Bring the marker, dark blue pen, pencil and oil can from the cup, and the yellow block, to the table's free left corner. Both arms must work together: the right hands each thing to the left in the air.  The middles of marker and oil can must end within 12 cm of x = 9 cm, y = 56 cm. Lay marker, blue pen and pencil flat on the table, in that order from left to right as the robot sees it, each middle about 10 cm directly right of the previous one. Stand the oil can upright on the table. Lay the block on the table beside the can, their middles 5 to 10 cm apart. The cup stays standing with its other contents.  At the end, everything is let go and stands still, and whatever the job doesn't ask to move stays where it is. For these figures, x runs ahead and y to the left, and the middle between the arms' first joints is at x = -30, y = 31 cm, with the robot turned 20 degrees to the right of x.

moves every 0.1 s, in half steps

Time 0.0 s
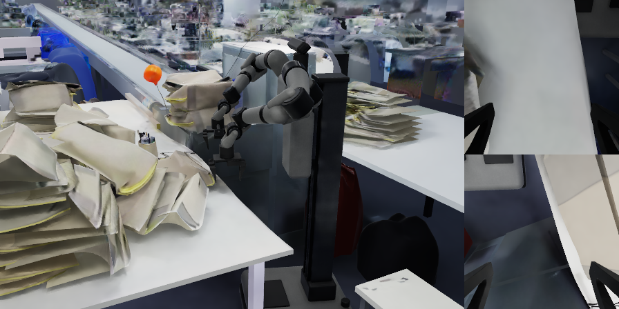C520 R486672751500600503400501492089e533583809 L498673659503600500599497511089e553584609

R491490507498506502480
R483478512494512503480
R463458526489524507490
R456450534485530506500
R450444539483534508500e528452503
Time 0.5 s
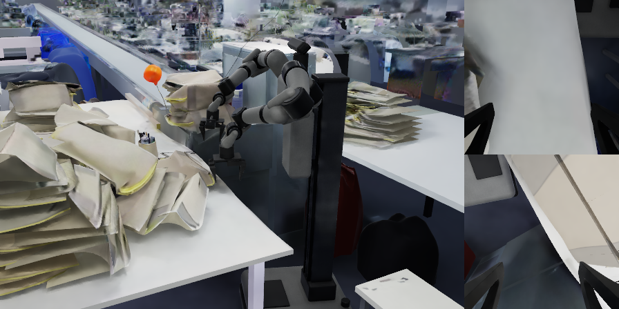C520 R477663756495600494401496510069e537579811 L498673659503600500599497511090e553584609

R449448541483536508500e526454499
R443452542485536510500
R440462532485534512500
R450486531485534510500
R455496529483536510500
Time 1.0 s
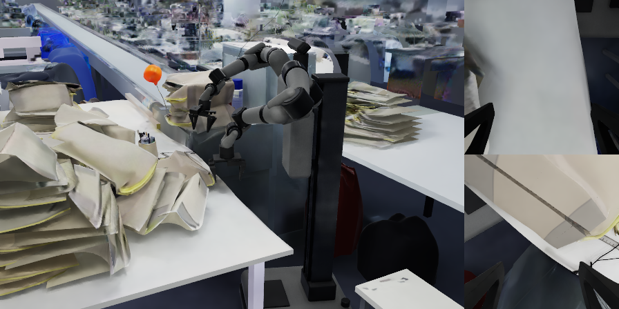C520 R464655765483597484409491541069e540574811 L498673659503600500599497511090e553584609

R457502530483536508500
R455500529483536508500
R453500527483534510500
R453500525483534510500
R453500527483536508500
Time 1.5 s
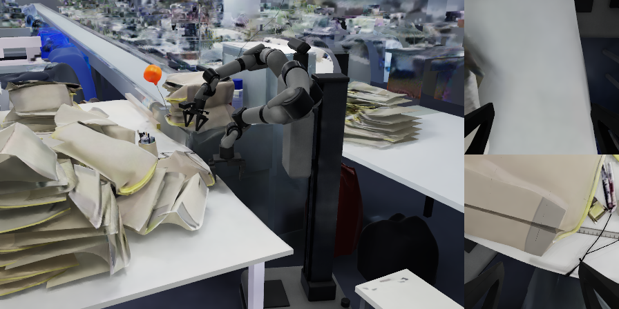C520 R452655774469593479428492569069e539576811 L498673659503600500599497511090e553584609

R451500525483536510500
R451500523481534510500
R453500523481534510500
R451498527483534510500
R451500523483534510500
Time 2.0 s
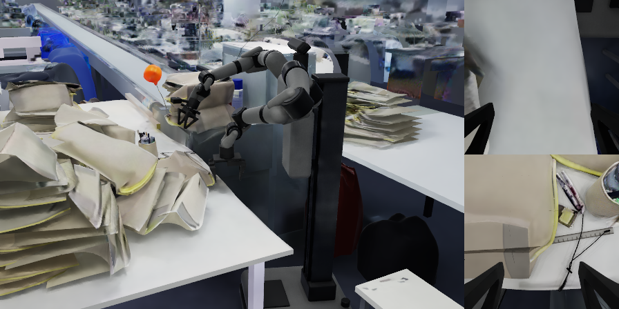C520 R441654780455587477451497587069e537579812 L498673659503600500599497511090e553584609

R451500523483534510500
R451500523483536510500
R451500525481536510500
R451500525481534510500
R451500525483534510500
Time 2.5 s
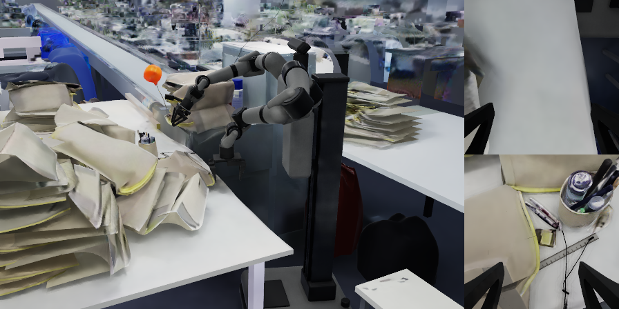C520 R429654788441579481480508598069e533583811 L498673659503600500599497511090e553584609

R451500525483536510500
R451500523481536510500
R451500525481536510500
R451500525483534510500e472514483
R451500523483534510500e470512479
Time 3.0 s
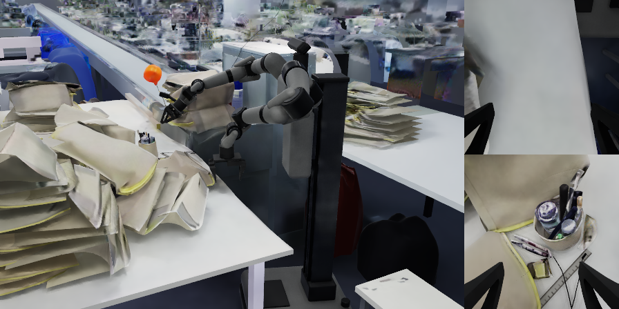C520 R416655797430571493514524596069e527590808 L498673659503600500599497511090e553584609

R449492523483534510500
R444486520483534512500
R447492523483534512500
R458502518485530508500
R469496507491518507500
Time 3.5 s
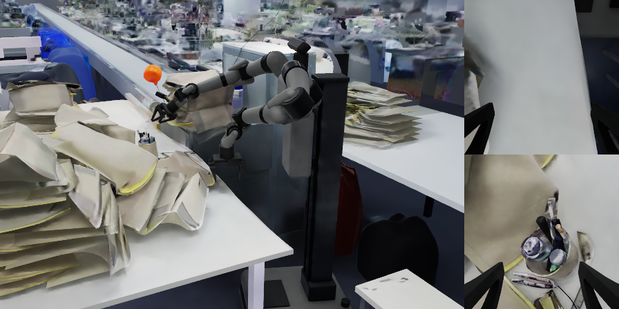C520 R405655803424565505537537585069e520593802 L498673659503600500599497511090e553584609

R472496499493510505500
R480508500496506504500
R484514502496506504500
R488512501e486496482
R492512501e486492482
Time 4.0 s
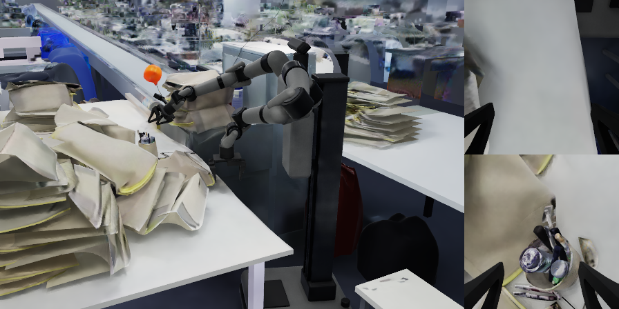C520 R402659805424565508541539582069e516594799 L498673659503600500599497511090e553584609

R490500497
R485492492
R487498493
R492504497
R492504497
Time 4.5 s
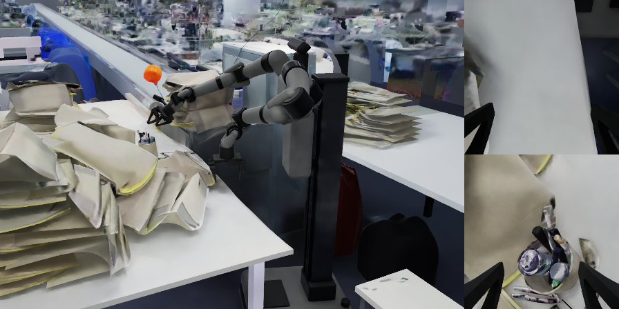C520 R401659805424564507541540582069e514594797 L498673659503600500599497511090e553584609

R494504495e493494489
R497502494e495494491
R495494493
R492488495
R493490493
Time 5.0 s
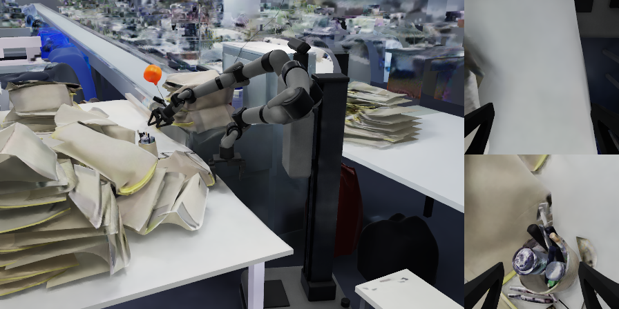C520 R401661805424565508541539582069e514594796 L498673659503600500599497511090e553584609

R492492495
R494494495
R496496496
hold
hold
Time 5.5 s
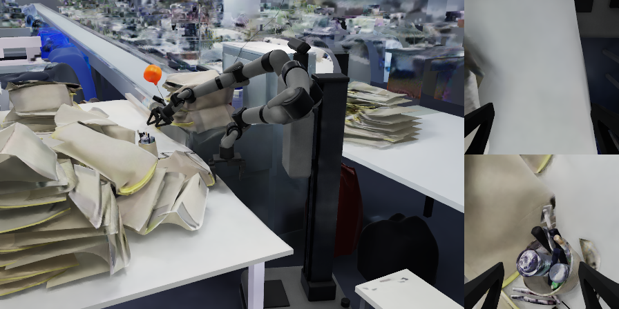C520 R401660805423564507541540582069e513594795 L498673659503600500599497511090e553584609

R496508504500504500460
R489516509500504500460
R482534514500506498466
R484546516502506498486
R493548505
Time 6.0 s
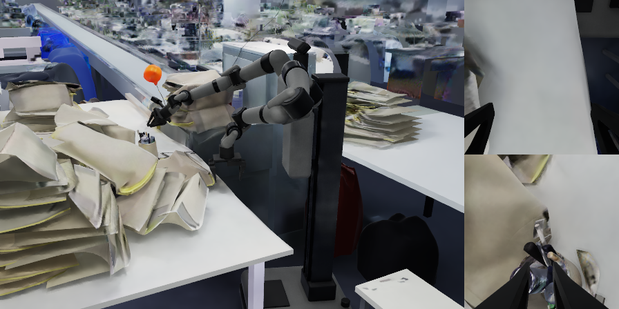C520 R396663808422562511544541580021e509597791 L498673659503600500599497511090e553584609

R496544496500500496500
R494534495e476508461
R498534498e478506461
R497524492500500498500
R495514487
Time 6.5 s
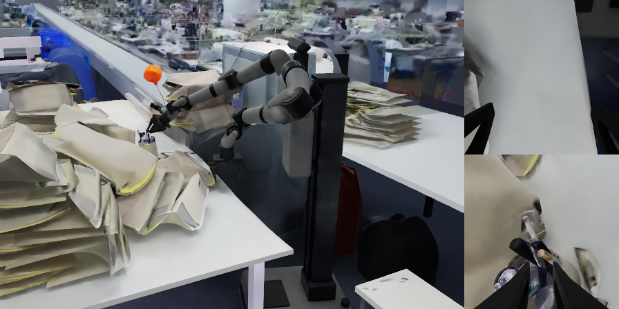C520 R395670808423563512545541580021e505600784 L498673659503600500599497511090e553584609

R497512492
R502516500
R504518498
R505520494e490500477
R504520496e487500472
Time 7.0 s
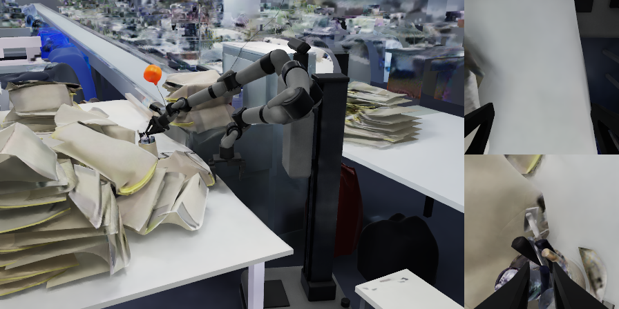C520 R395672808423562512545540580021e503601781 L498673659503600500599497511090e553584609

R502514496
R499504492
R499504494
R502502500
R504506498
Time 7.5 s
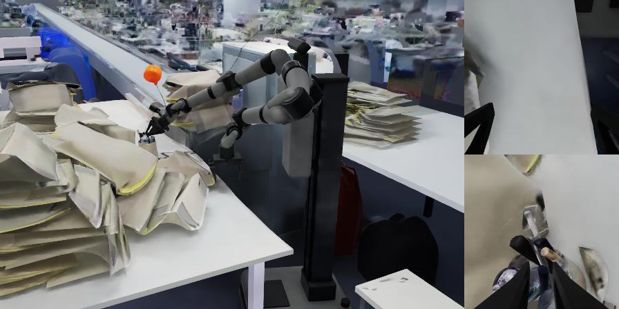C520 R394673807422562512545541580021e502601778 L498673659503600500599497511090e553584609

R504504498
R504506500
R504506500
R504504500
hold
hold
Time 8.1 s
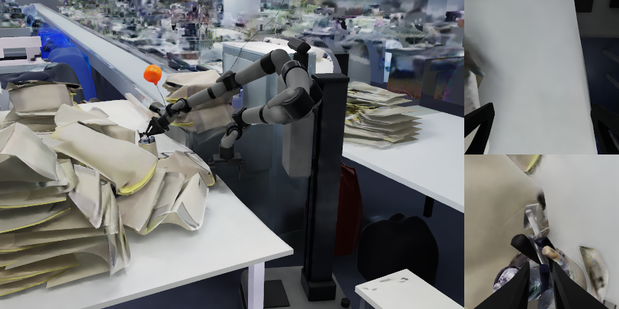C520 R394673806423562511544541580021e502601778 L498673659503600500599497511090e553584609

R502502502500500498478
R502502500500500498478
R500500502500502500491
R498498500500500500492
R500500502500500500492
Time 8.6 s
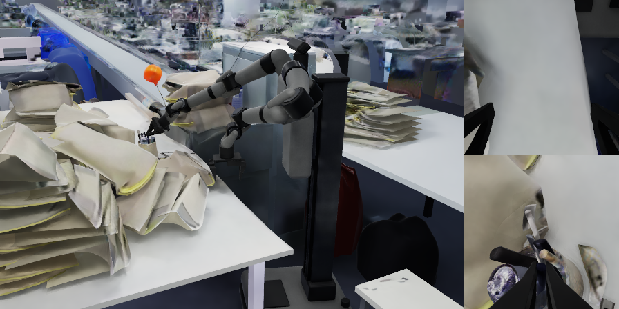C520 R394673806423563511545540580008e502601778 L498673659503600500599497511090e553584609

R500500500500500500492
R498492502 L498498504502500500460
R498482504 L493498507506500501460
R497476506 L491496509508500503469
R497466510 L493498507510500503490e502482504
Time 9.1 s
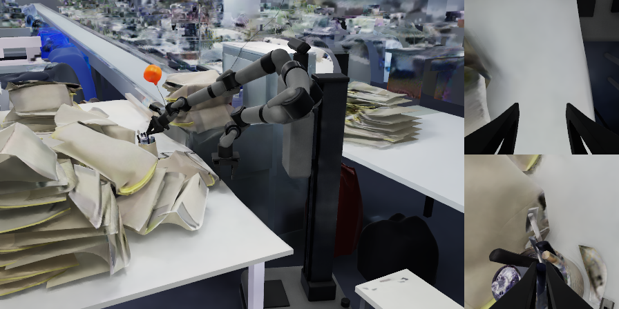C520 R394672806423563511545540580008e502600778 L496672660501600503599498511043e554584609

R497464512 L495498508510500501500e502478504
R497464512e500478498 L485492504506500503500
R499476508e497484492 L483490504504500504500
R497474506 L491496507506500503500
R494472499 L491498507508500503500
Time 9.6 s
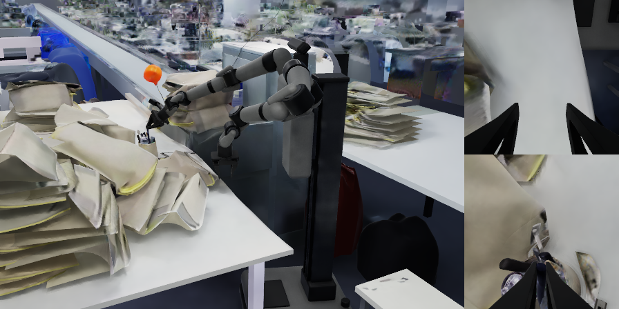C520 R394664809424564512546540580008e503595779 L495671663500599510600499510043e554581610

R494466501 L489496507508500503500e500484504
R495464506 L491498505508498501500e499482506
R499464510 L485492506508500505500
R499466510 L483490510507502507500
R498474504 L493496507506500503500
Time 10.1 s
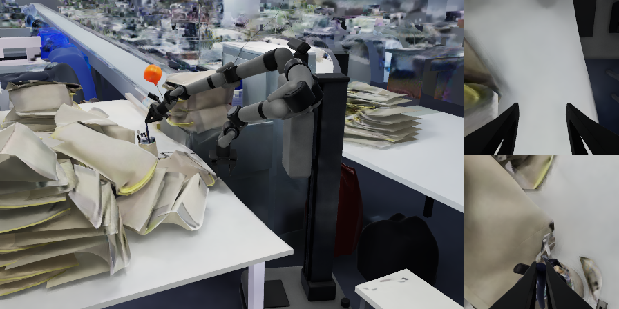C520 R393657809423563511545540580008e503591779 L493670665499599517600500509043e554579610

R500474504 L492498503506498501500
R502472502 L491498505506498501500
R502464504 L492498503508500503500e499486506
R502462504 L493498505508500503500e499484506
R502464504 L488494503506500503500
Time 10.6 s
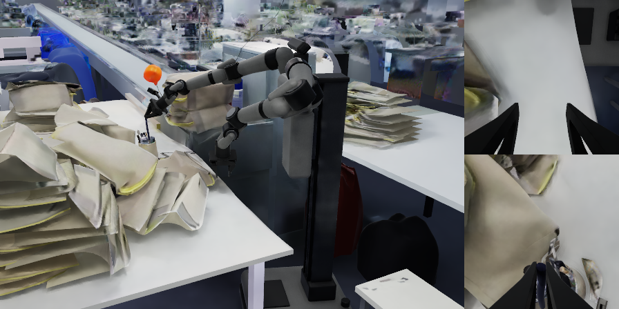C520 R393650810423563511545541580008e505588781 L492670666499598522600499510043e555578611

R502466502500498502492 L483490510508500505500
R502466502 L489494511508500503500
R502476504 L491498505
R506476501502498502492 L491498505506500501500
R511478489502494502492 L491498507508498501500
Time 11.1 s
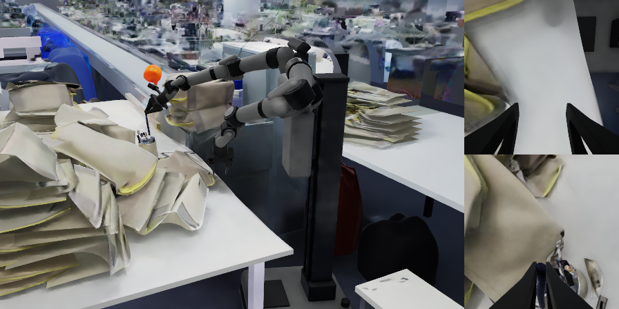C520 R393645809422562509543541580008e507585784 L490668668497596526600501509043e554578611

R511472489504494504492 L489496509510498503500
R512466497503496506492 L491498509510500503500
R513466495501496506492e528486537 L489496507510500503500e500492504
R510474499e523494531 L492498503508498501500e498492504
R512486497504496504492 L489494505506498503500
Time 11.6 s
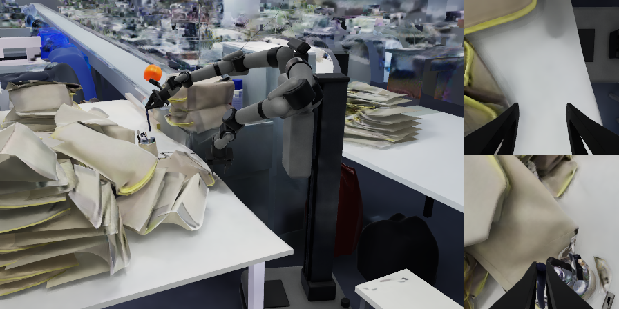C520 R396638803420559505536543583008e513581791 L489668669496594534600501510043e555577611

R517502492504492504492 L484490514510500505500
R520504482503490506492 L484492514512500505500
R516494480503490508492 L485494510512500503500
R516496484501490506492 L491498509510500501500
R514490483501490508492e522498522 L489496509510500501500
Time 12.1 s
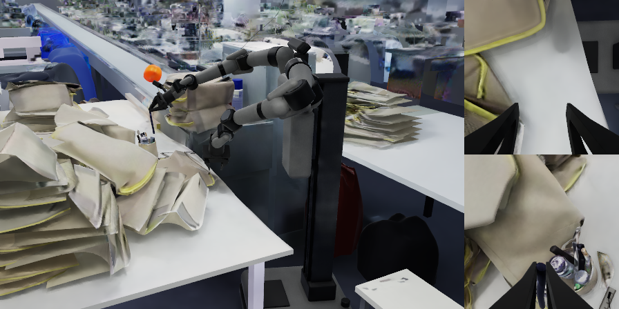C520 R401639799417556500528542587008e519579797 L485666673493590542600504508043e554578611

R514490481503490510492e524500525 L489496511510500501500
R518502480503490508492 L487496509510498503500
R520506484501490506492 L489496511512498503500
R516502484501490506492 L489496511512500503500
R516500484501490506492 L487496509510500501500
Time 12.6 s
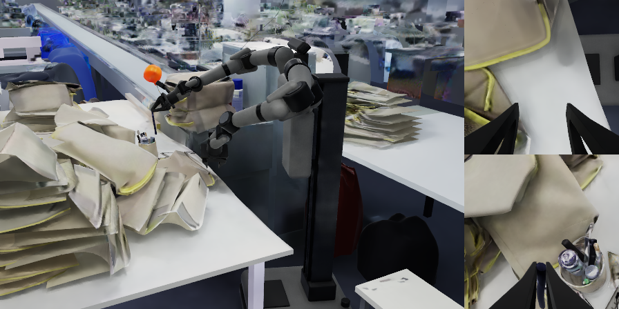C520 R404639793414551493518542589008e523578801 L483665676491586550600505508043e554580610

R516498480503488508492 L487496509510498501500
R516498478503488508492 L489496511512500503500
R516498478503488508492 L491496513512500503500
R514496479501490508492 L489496511510498501500
R514496479501490506492 L487494511510500503500
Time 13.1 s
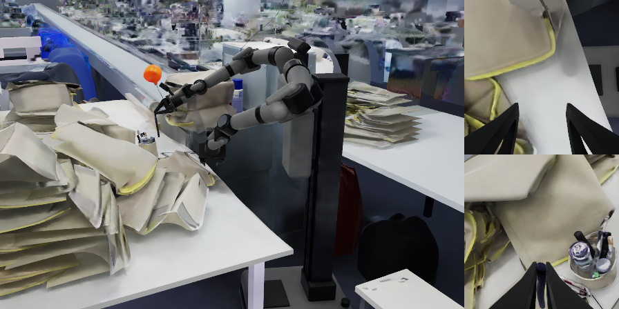C520 R409640788413547486508541591008e526577802 L480663678490581557599506509043e553581610

R514494477501488508492 L487494513512500503500
R517494476503488508492 L489496513512500503500
R517496476503488508492 L487496513512500503500
R514494479501490508492 L487496511510498501500
R514494479501490508492 L487496511510498501500
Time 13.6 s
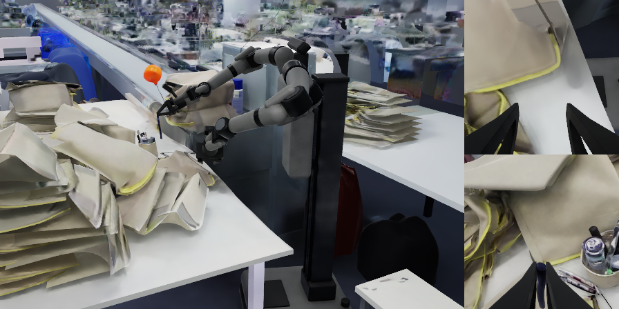C520 R413640782412542479498540592008e529576804 L478662681489576564599507509043e552583610

R516494478503488508492 L489494513512500503500
R517496474503486508492 L487494513512500503500
R517494476501488508492 L487496513512498503500
R514494477501490508492 L487494511510498503500
R516496478501490508492 L489496511510500501500
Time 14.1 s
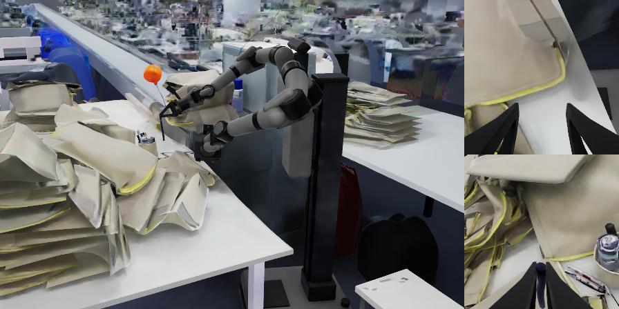C520 R417640776412538472488538592008e531576805 L475661684487570570599509509043e551586610

R517496476503488508492 L487494511512500503500
R517498476503486508492 L489494513512500503500
R517496476501488508492 L491496513512500501500
R516496478501490506492 L487496511510500501500
R519500476501488506492 L487496511510500501500
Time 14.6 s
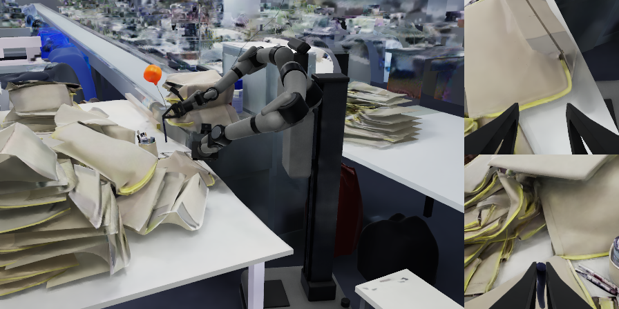C520 R421640770413534465477536591008e533576806 L472660686486563576599510510043e549588610

R517498476501488508492e509508509 L489494513512500501500
R517498476501488508492e509508509 L490494515512500503500
R521506476501488506492 L491494513512500503500
R516500480501490506492 L491496513512500501500
R519500476501488506492 L487496511510500501500
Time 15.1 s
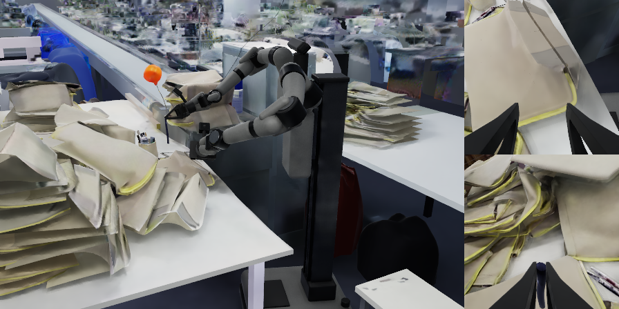C520 R425640764414529458467533589008e534577807 L470658689485556582599512510043e548592610

R519502474501488506492 L489494513512500501500
R521502474501488508492 L489492513512500503500
R521504474501488508492 L489496513512500501500
R521504476501488506492 L489496511510500501500
R519502476501488506492 L489494511510500501500
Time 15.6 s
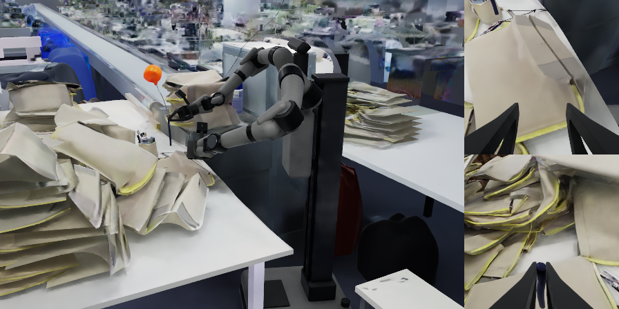C520 R429640758417525450458529586008e534577807 L467657692484548586599513511043e546595610

R519500474501488506492 L491494513512500501500
R521502474501488506492 L491494513512500501500
R521504472501488506492 L491496513512502501500
R519502476501488506492 L491494511512502503500
R521502474501488506492 L491494511512500501500
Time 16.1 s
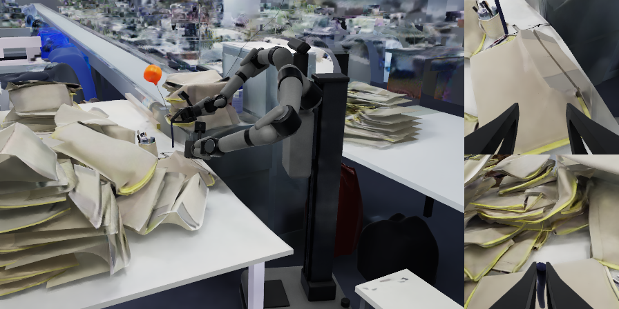C520 R433640753420522444449525582008e535578807 L465655695483540590598514512043e544599611

R521502472501488506492 L493496513512500501500
R522504468501486506492 L489494513512500501500
R521502470501486508492 L489494513512502501500
R521502470501488506492 L491494511510502501500
R521504470501488506492 L491496511510500501500
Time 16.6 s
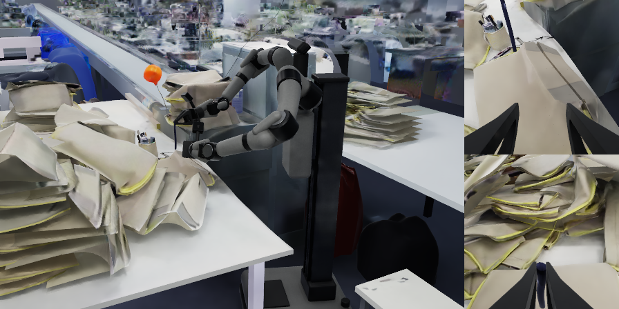C520 R437641747424519438441521578008e534578807 L462654697483532593598515513043e543604612

R519502470501486506492 L491496513510500501500
R521502470501486506492 L491496513510500501500
R524502468501486506492 L490494515510502503500
R521502470499488506492 L493494513510502503500
R521502470499488506492 L495498513508500501500
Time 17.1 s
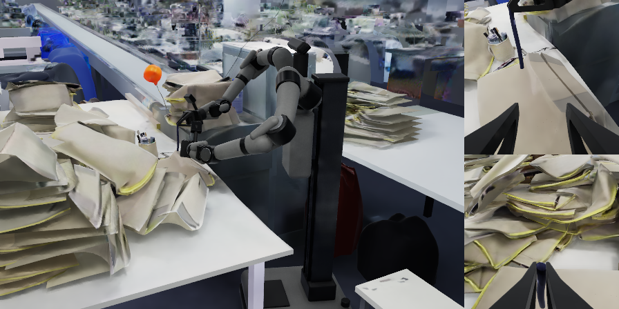C520 R441641742429516432434516573008e534579807 L460653700483525595598516514043e541608614

R522504468501486506492 L495500513506500499500
R524504468501486506492 L493498513506500501500
R524502468501486506492 L491498513506500501500
R521504472501488506492 L493500513
R522502468499486506492 L495500513504500500500
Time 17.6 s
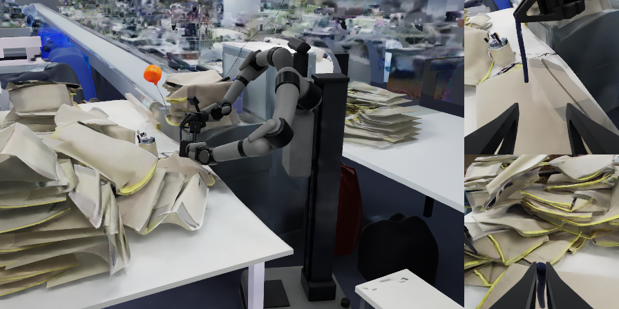C520 R445642736434514426427512567008e533580806 L459653703483521596598515514043e539610615

R522502468499486506492 L497500514
R523504472501486506492 L497504514
R523504474501488506492 L495504513
R521502476501488506492 L495506512
R514502481502492504492 L495506508
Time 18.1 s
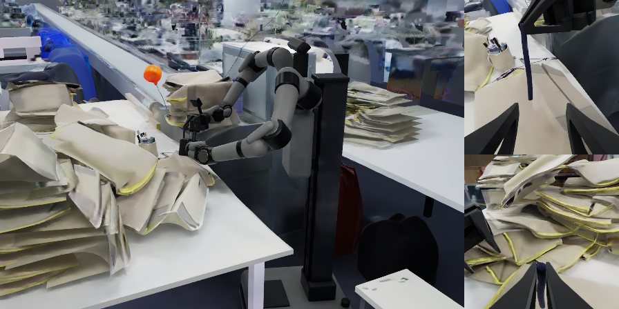C520 R450642730441511420420507560008e531582806 L459652707484519597598516514043e538612617

R514502483502492502492 L497506506
R514502481500492504492e500512504 L497506506
R514502483500492504492e500512504 L497506506
R514504483500494502492 L497506506
R509502489502494502492 L497508506
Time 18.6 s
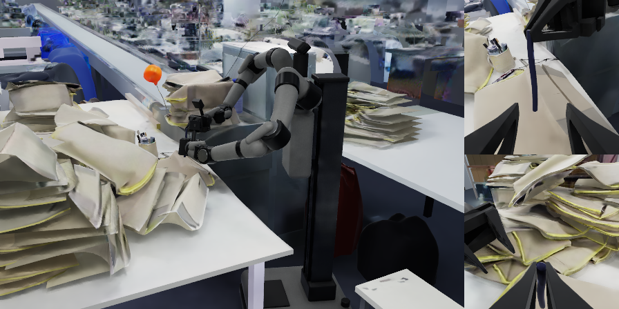C520 R453642726445510417417505556008e531583806 L458652708483519597598516514043e537613617

R509500487502494504492 L498508504
R509500489502494504492 L498508504
R507500489502494504492 L498508504
R507500489 L500506504
R509500487500496502492 L500506504
